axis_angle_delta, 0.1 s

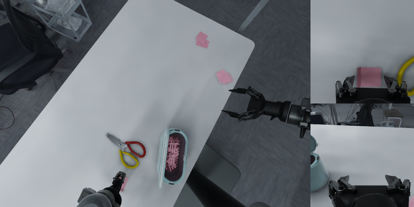R 297 -334 173, 78 21 -59, 26 -96 0, 89. L 420 202 14, 0 -1 -100, 30 -95 0, 74. Camera 436 -37 762, 12 -18 -98, -77 -63 2

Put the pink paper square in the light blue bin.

left position: 0.0 0.1 -0.2; rotation: 0.80 0.08 -0.59 0.4; gripper: 7.4
